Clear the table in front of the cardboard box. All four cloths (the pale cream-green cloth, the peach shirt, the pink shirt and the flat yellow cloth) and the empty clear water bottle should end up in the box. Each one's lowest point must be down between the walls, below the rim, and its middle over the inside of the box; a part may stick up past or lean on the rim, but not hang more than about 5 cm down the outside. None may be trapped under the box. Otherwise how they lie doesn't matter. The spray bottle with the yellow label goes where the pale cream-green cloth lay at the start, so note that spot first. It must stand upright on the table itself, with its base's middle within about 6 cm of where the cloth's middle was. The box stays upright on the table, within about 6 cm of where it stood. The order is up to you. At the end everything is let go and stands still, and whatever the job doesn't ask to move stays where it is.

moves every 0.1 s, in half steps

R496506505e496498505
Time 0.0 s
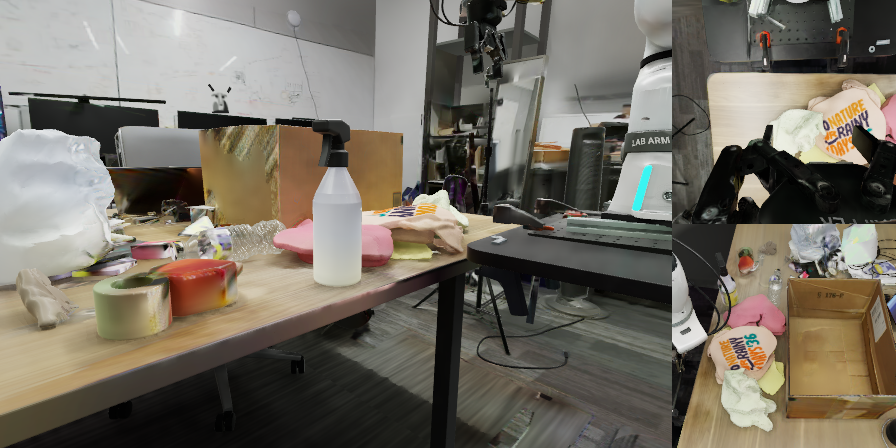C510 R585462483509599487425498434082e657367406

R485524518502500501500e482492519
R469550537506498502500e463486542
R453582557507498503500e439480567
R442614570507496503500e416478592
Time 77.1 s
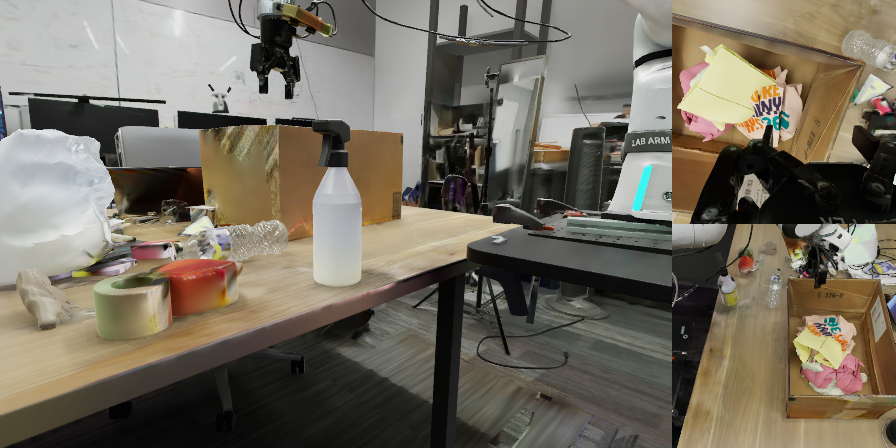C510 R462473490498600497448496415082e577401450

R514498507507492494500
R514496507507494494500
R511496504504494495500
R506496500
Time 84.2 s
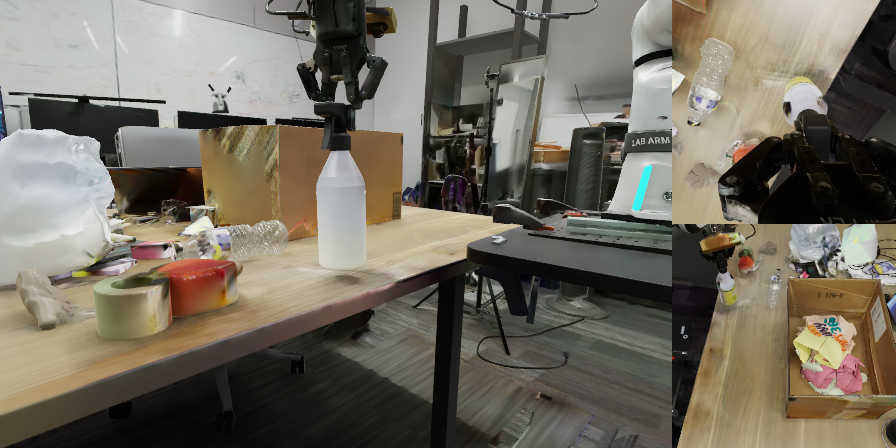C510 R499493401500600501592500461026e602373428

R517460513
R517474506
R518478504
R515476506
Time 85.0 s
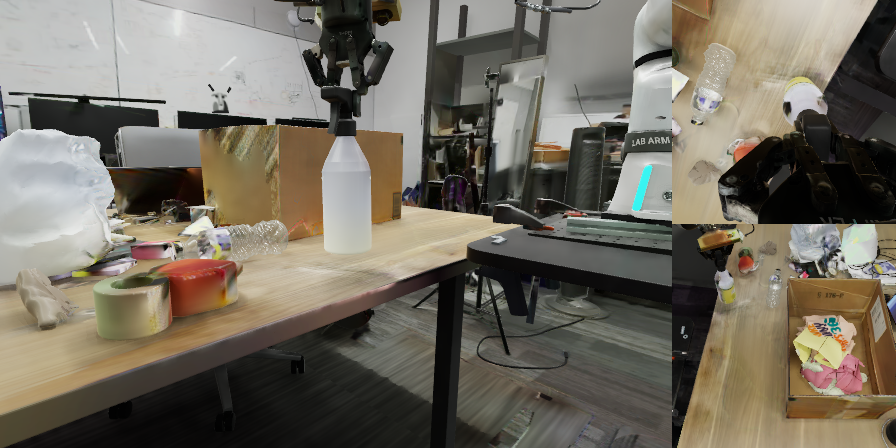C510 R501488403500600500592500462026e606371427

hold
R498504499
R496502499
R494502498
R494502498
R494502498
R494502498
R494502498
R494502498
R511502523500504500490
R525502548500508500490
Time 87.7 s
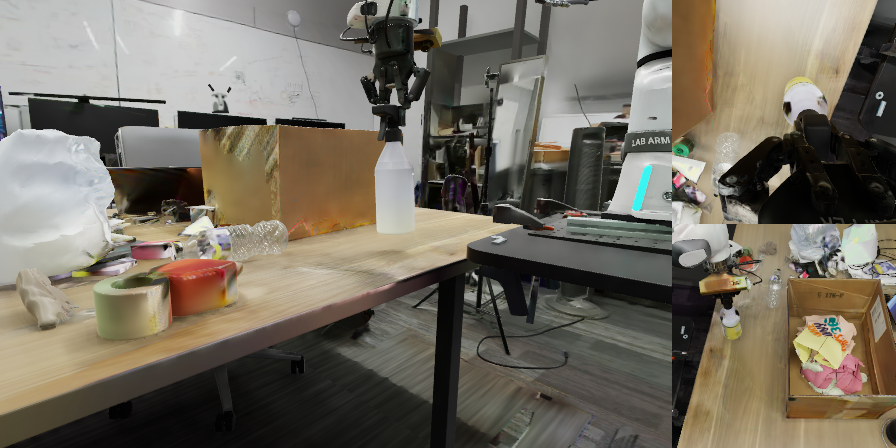C510 R526489446502600498582497443026e626365424

R546492566502510505490
R549492570504510506490
R554492578505512504490
R544492564505508504490
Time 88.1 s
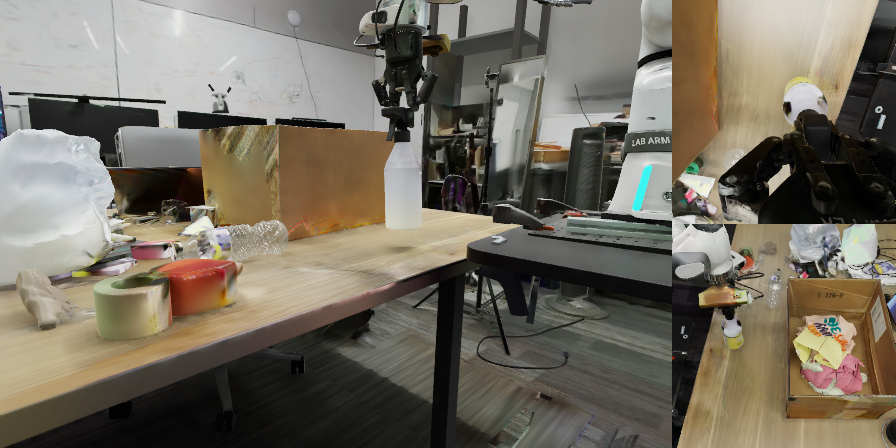C510 R532489457502600498579498439026e629364423

R546492564503508503490
R548492567503508503490
R552494577503510503490
R543494563503508503490
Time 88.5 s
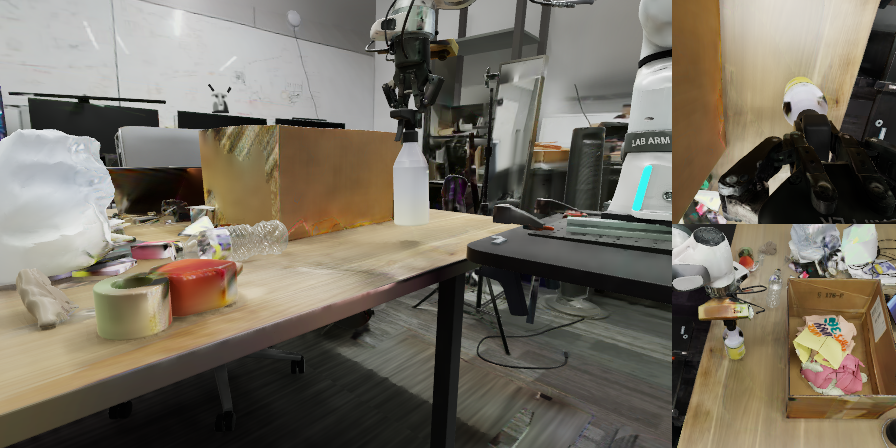C510 R538489465502600498577498436026e631364424

R544494564503508503490
R548494567505508504490
R553492575505510504490
R545492562505508504490
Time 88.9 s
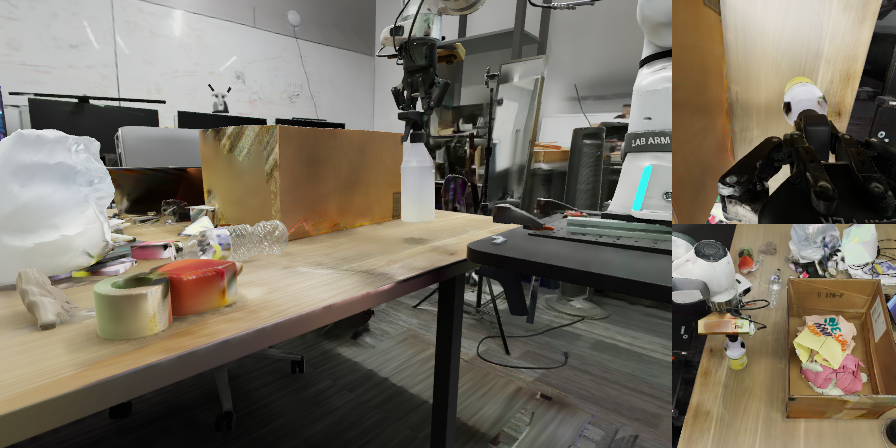C510 R544489477501600498573498431026e632364425

R546492566506508502490
R547494569506506502490
R552494577506508502490
R544494566506506502490
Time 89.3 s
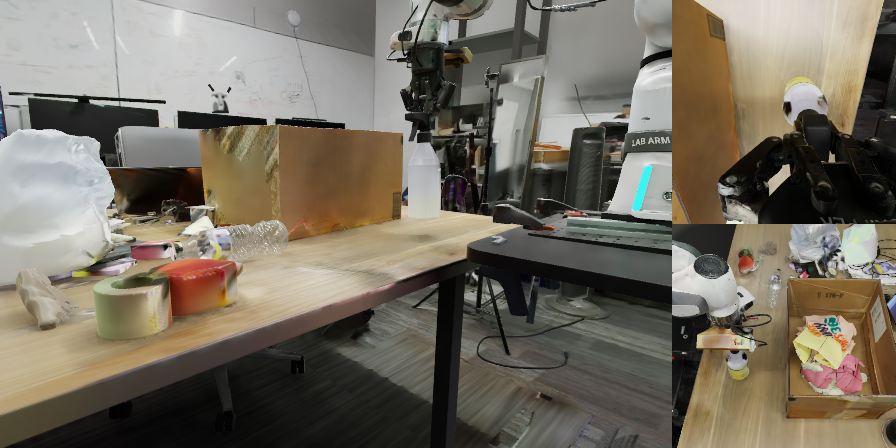C510 R551489487500600498569498428026e633364426

R546494571506506500490
R547494573504506500490
R550494583504508500490
R540494570505506498490
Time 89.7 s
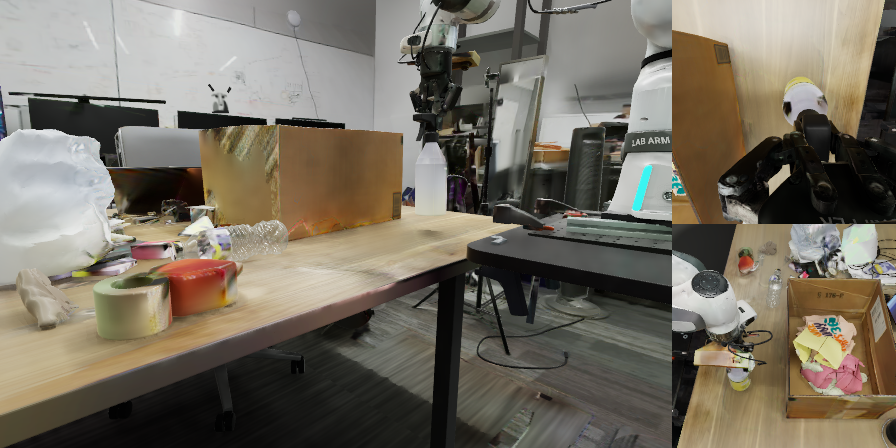C510 R557488496499600497565499424026e634364427

R536516569505504498490
R535538566505504498490
R529546560506502496490
R521552546504502495490
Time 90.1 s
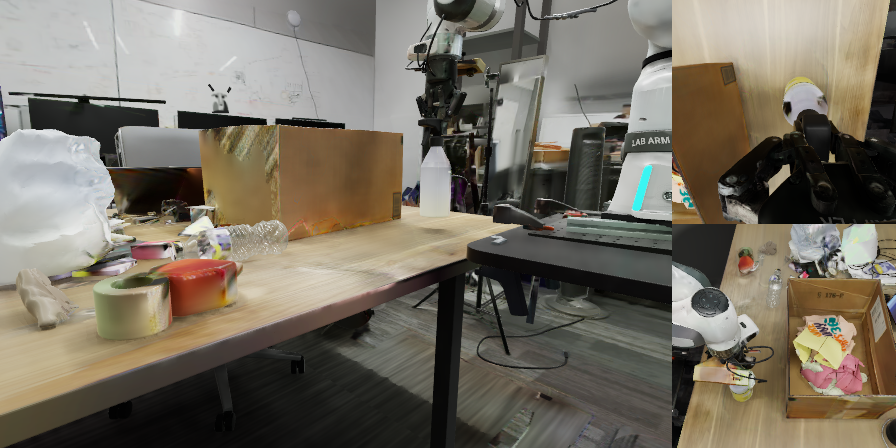C510 R562492503498600498563499422026e632364430

R511550532
R502544522
R500538517505496498490
R500524517505496498540
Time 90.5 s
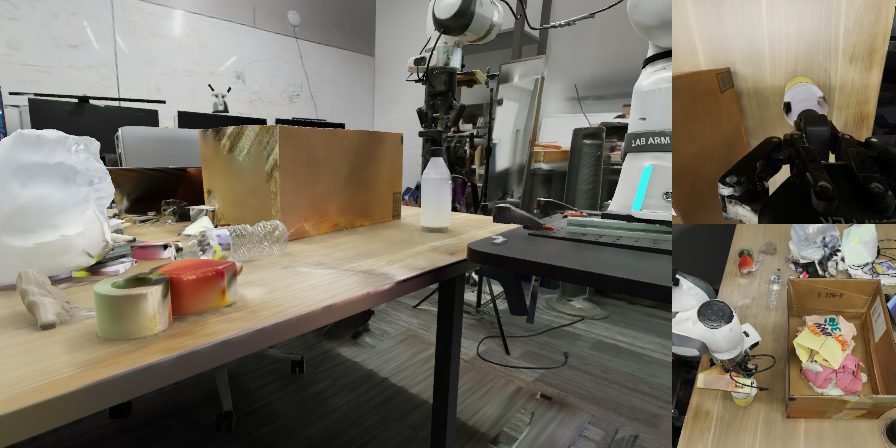C510 R563498505499600497562499422026e630365435

R503514516505496498540
R503508514505496498540
R506506513505496498540
R507508509506496496540
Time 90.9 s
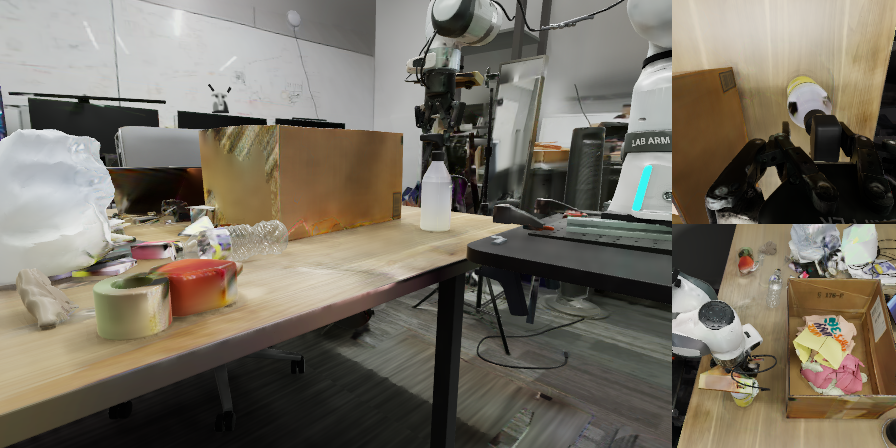C510 R562498506498600498563500422055e629365435

R509510510504498495531
R509510505503498497523
R506510502501500498514
R504510500501502498506
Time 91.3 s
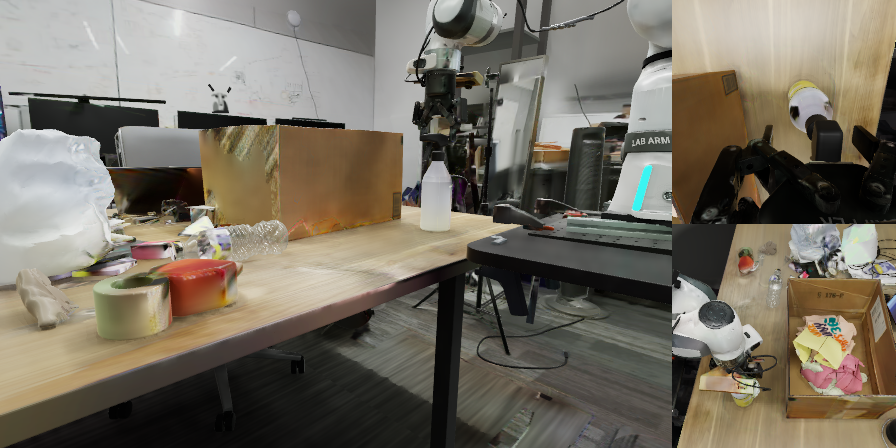C510 R563498507500600500564500423082e629365436

R503508499
R501506498
R499502497
hold
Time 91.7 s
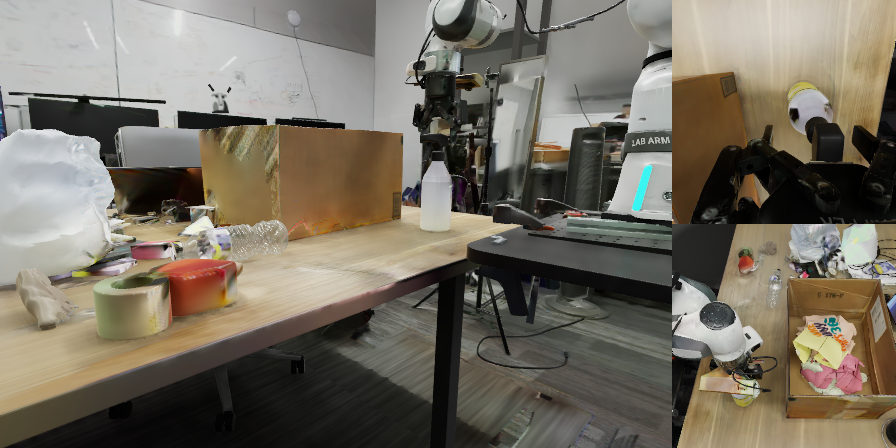C510 R563499507500600500563500423082e628365436

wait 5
R499496497
R501496498
R501470498
R503444499
R493406491
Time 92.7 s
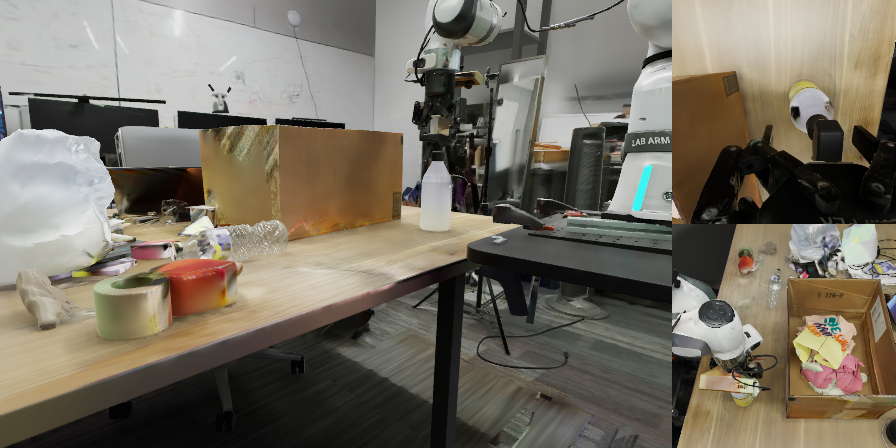C510 R563497507500600501563501422082e630365435

R484376481
R453372459
R429384439
R409400423
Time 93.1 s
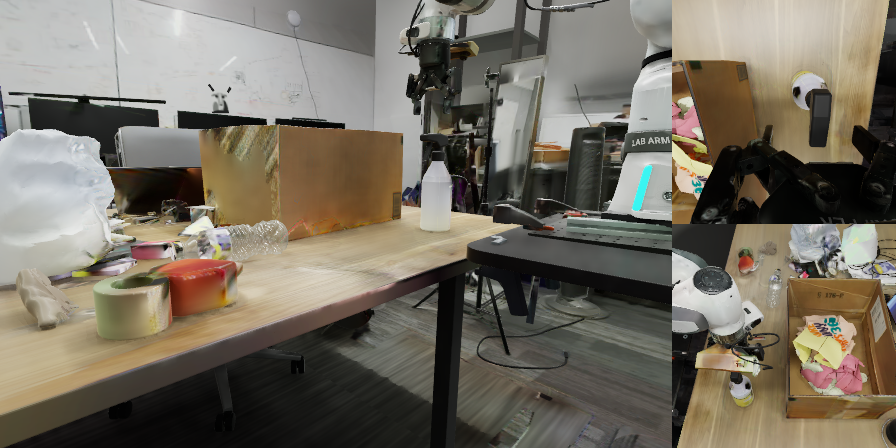C510 R556480503500600502563502423082e634364427

R401412416
R399418417494500500500
R399418422492500499500
R399418422492502499500
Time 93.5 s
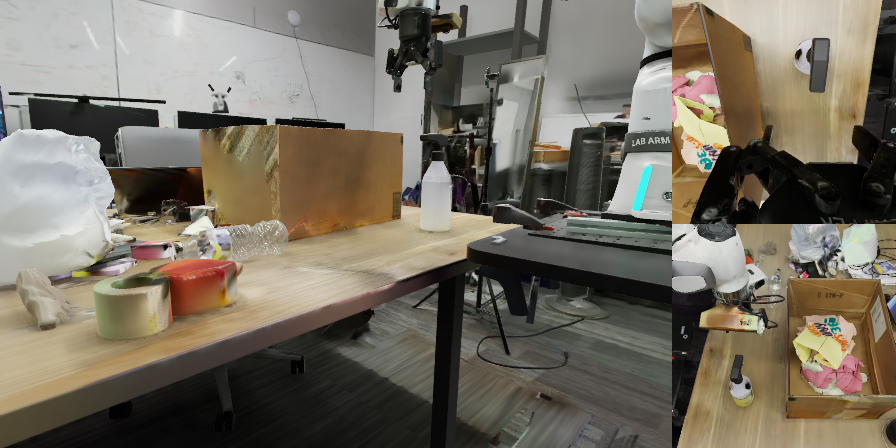C510 R541468491500600504564503423082e634363424

R397418423491502501500
R395420422491502501500
R392422423489500500500
R388426422488500498500
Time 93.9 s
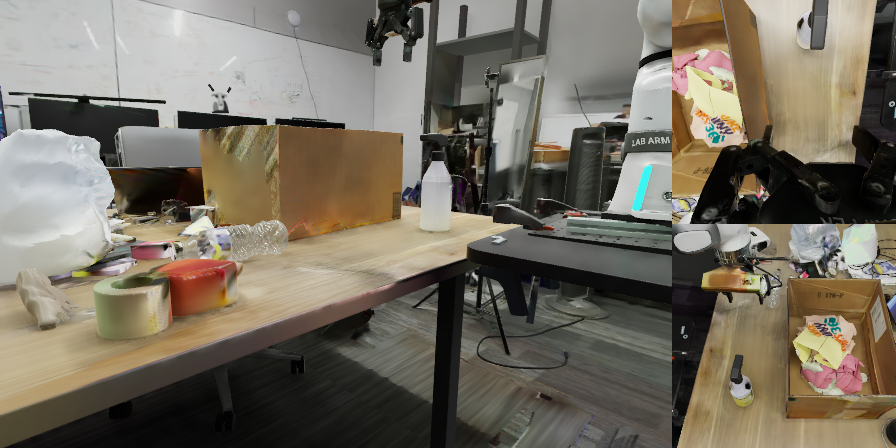C510 R527455480499600505563505423082e632364423

R388426424488500498500
R385428425488500498500
R386428427491500496500
R399438439491500495500
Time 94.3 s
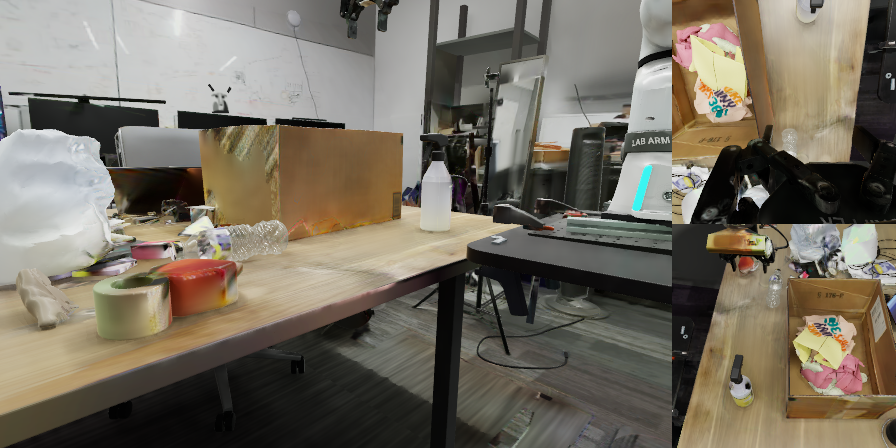C510 R511443468498600503563504422082e627365426

R411448452491500495500
R440470473493500495500
R461486490493498495500
R481498499494498493500
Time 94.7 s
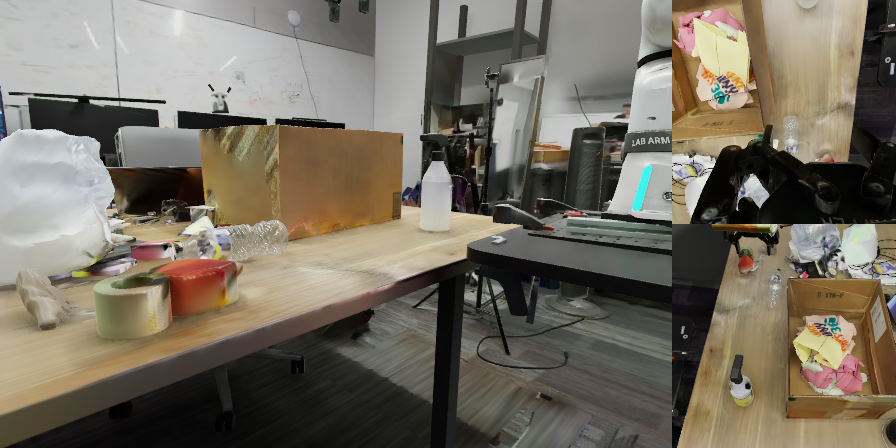C510 R503438463498600502563503422082e621366429

R489500500494498493500
R492500499496498494500
R493500497495498496500
R494500498
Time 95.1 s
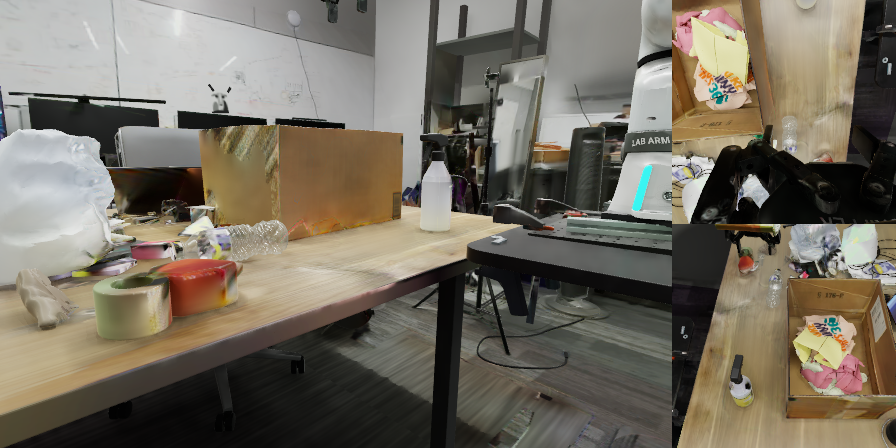C510 R502438463499600501563501422082e619366430

R496502499
hold
hold
hold
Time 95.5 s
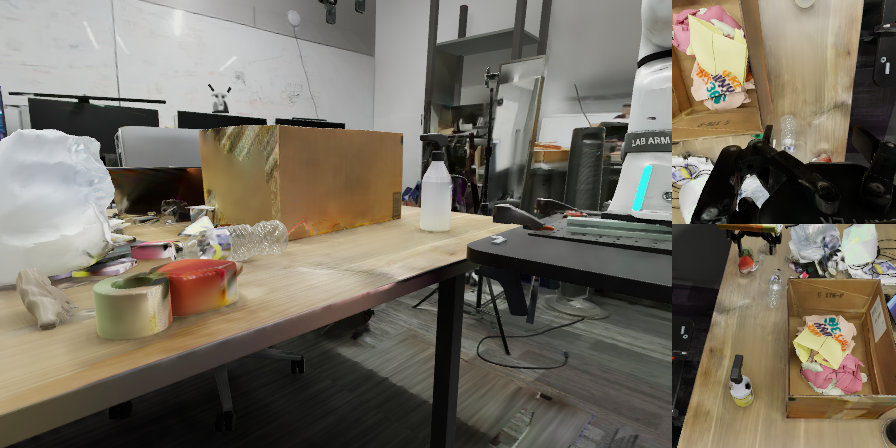C510 R502438463500600500563500422082e618367431

hold
hold
R494504500e497502503
R472518496497500503500e478508513
R438544488492500504500e452520527
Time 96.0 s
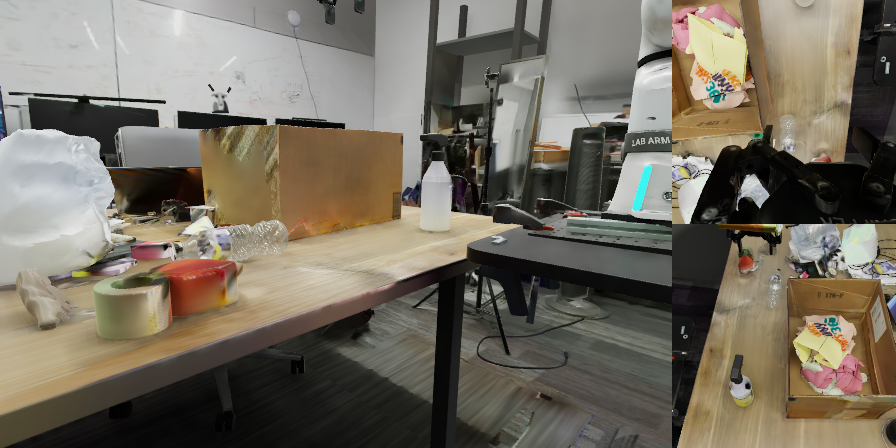C510 R501439463500600499563499423082e616368432

R397576478490502505500e416536541
R359614466487504506500e382558548
R331654449487506506500e351582545
R320690433489506502500e331606530
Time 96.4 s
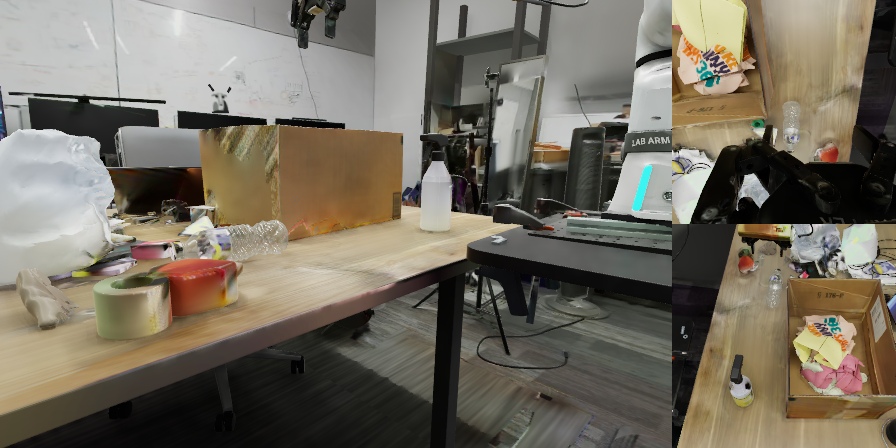C510 R484455458498600493563496423082e603374437

R365646449493504502500e370586515
R367660439497504501500e367602497
R371676428502506501500e368616476
R370706409506504500500e363636455
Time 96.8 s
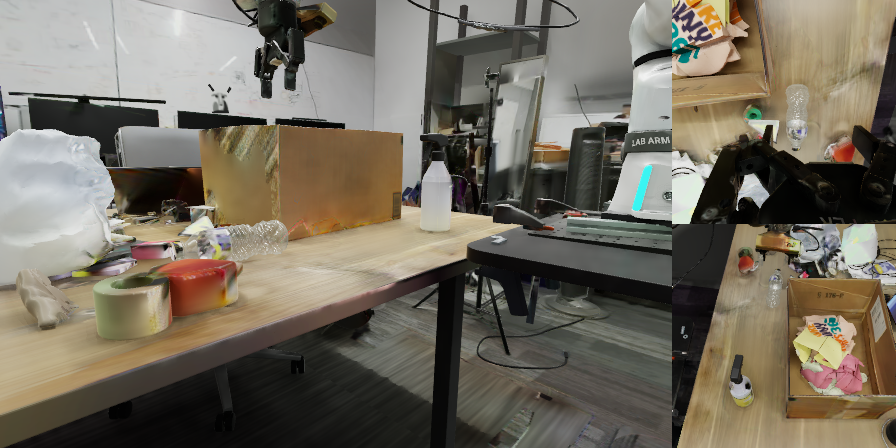C510 R467481448500600490562493422082e584388438

R402660425506504500500e396610459
R411668420510502502500e404618447
R422662422512500502500e418618439
R431660421516498504500e426620434
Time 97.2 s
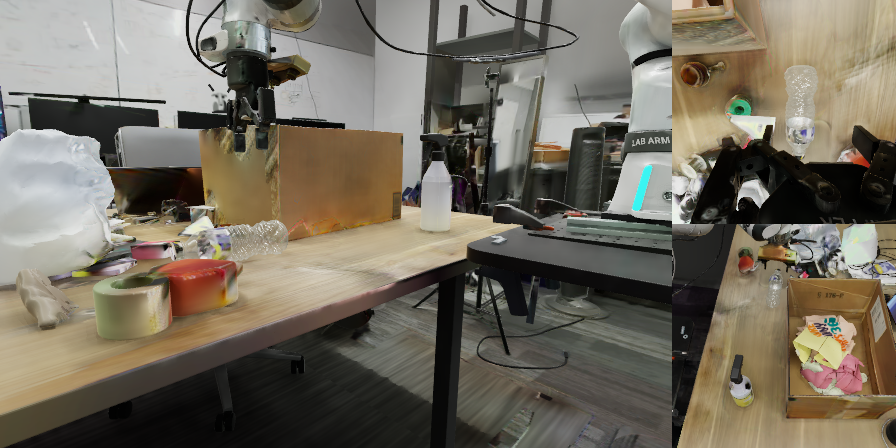C510 R456508435502600494563494422082e570404432

R443646425516498504500e439610434
R455606445513498505500e458586448
R466556472509500505500e477554466
R474518495507502505500
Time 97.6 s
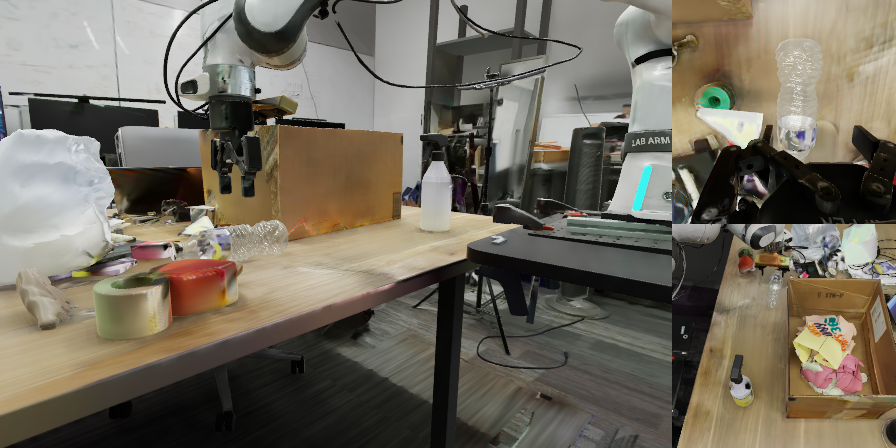C510 R452525425502600498564497423082e564416426

R479498505504502506500
R485494505505502504500
R492498499
R495502496
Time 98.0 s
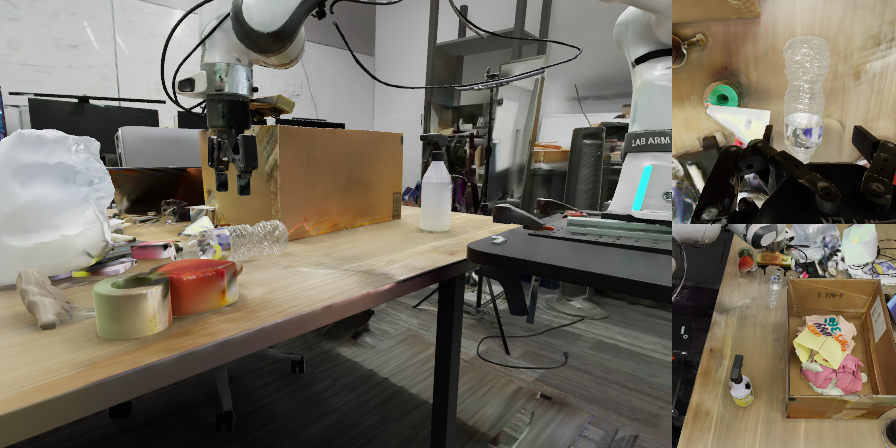C510 R450523427501600499564499423082e563417425

R496504494
R496504492
R498504495
R496502499
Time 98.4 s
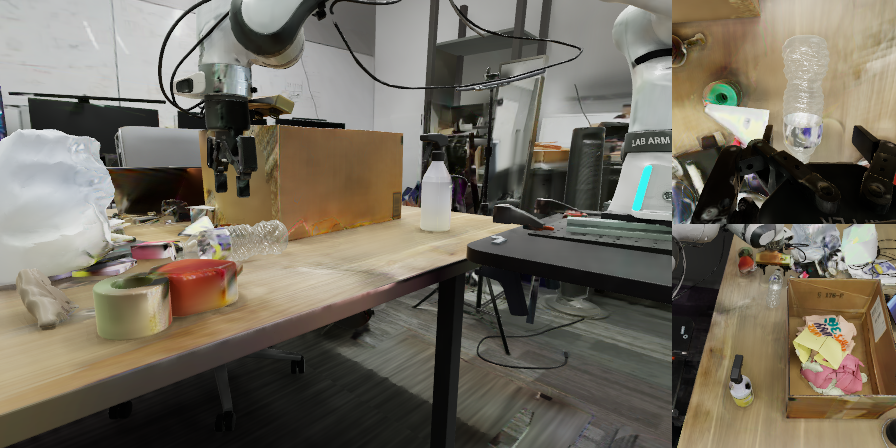C510 R450524426501600501564500423082e563418424

hold
hold
hold
hold
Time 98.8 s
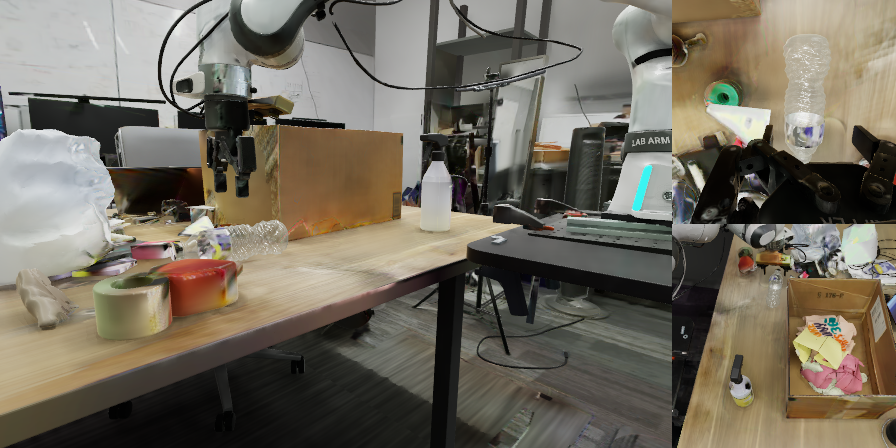C510 R450524426501600501563500422082e563418424

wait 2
R507524498
R511546500497502501500
R511574498
R513592500
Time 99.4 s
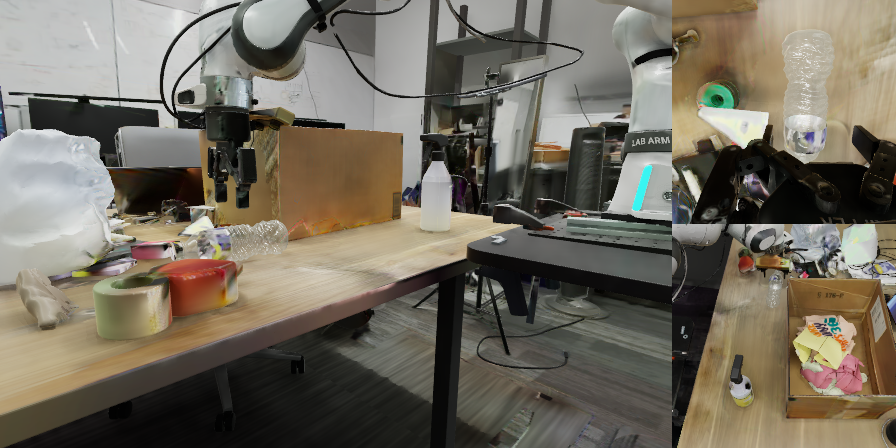C510 R450531426500600500563500422082e562420424

R512586502
R509578504
R504566501
R499554502
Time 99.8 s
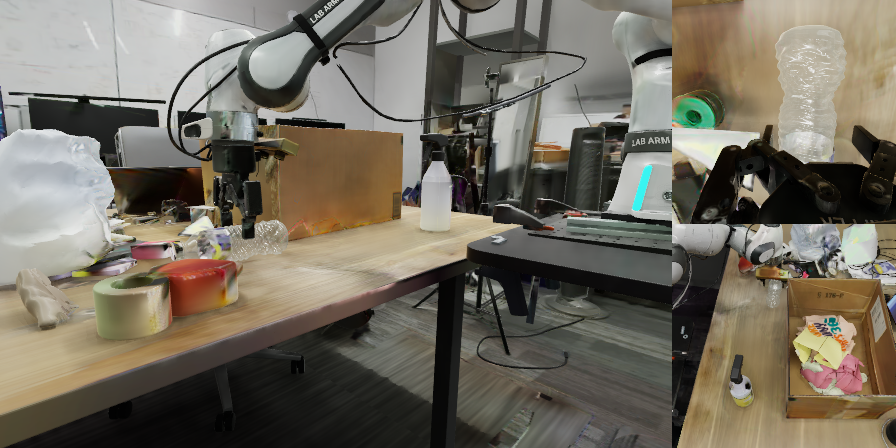C510 R452543426500600500563500422082e561427424

R497548501
R495530502500500500460
R495516502500500500460
R495504502500500500460
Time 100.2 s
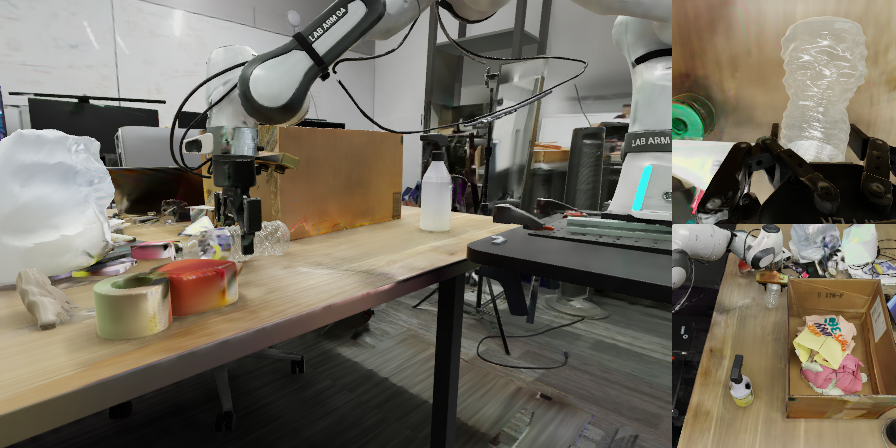C510 R452548426500600500563500422068e560431424

R497498503500500500460
R499500502500500500460
R501500503501500498460
R501500503501500498460
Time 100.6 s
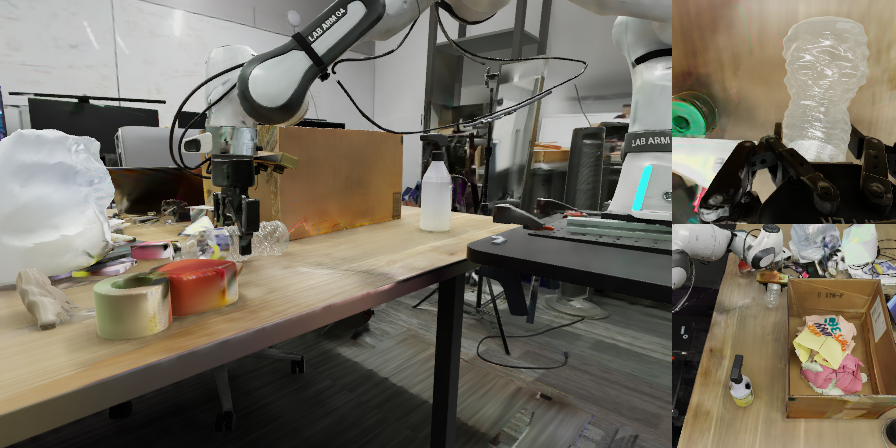C510 R451548426500600500563500422065e560431424

hold
R504500501
R506500502
R504500500
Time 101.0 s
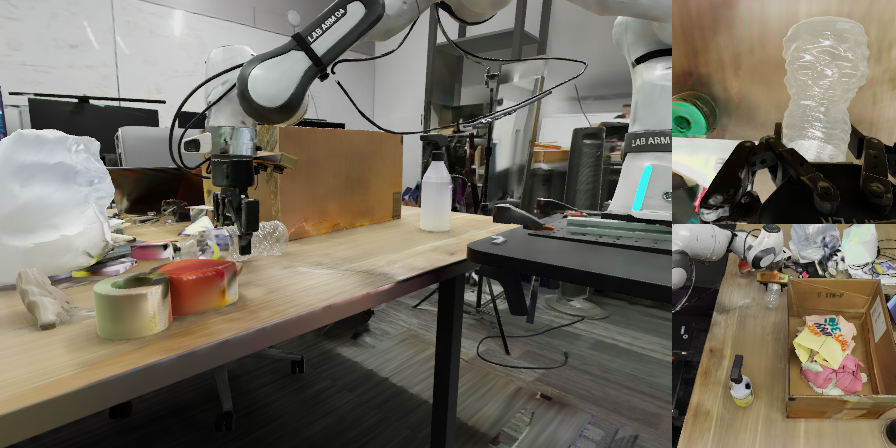C510 R451548426500600500563500422065e560431424

R504470501
R502440501
R502394501
R506354500
